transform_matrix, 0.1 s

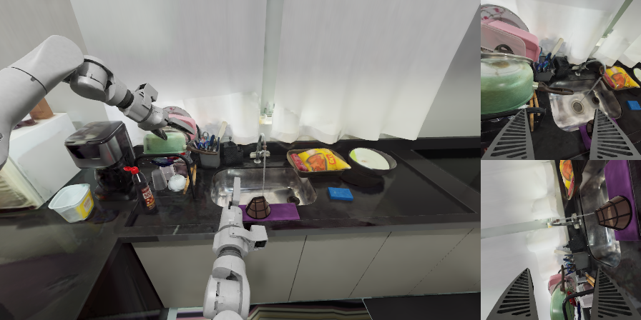R 565 36 423, 99 -3 -12, -11 19 -98, 119. L 765 250 564, 57 -36 -74, -23 -93 28, 119. Base. Camera 60 25 894, 84 -2 -54, -3 -100 -1
right matrix: -0.055 -0.107 0.993 0.565 -0.981 0.191 -0.034 0.036 -0.186 -0.976 -0.115 0.423; gripper: 0.119
left matrix: 0.788 -0.228 0.572 0.765 -0.011 -0.934 -0.358 0.250 0.616 0.275 -0.738 0.564; gripper: 0.119
base: 0.000 0.000 0.000

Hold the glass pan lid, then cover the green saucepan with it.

right matrix: -0.055 -0.107 0.993 0.565 -0.981 0.191 -0.034 0.035 -0.186 -0.976 -0.115 0.423
left matrix: 0.787 -0.228 0.574 0.765 -0.011 -0.934 -0.357 0.249 0.617 0.274 -0.738 0.564
base: 0.008 0.005 0.000
